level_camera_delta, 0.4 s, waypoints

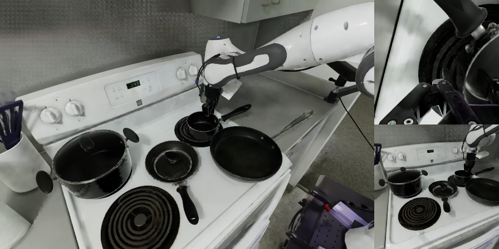R 108 526 692, -1 100 -1, -52 -1 -85, 41. Camera 589, 0 64 76, 100 0 0

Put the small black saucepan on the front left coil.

R500500500500500500461
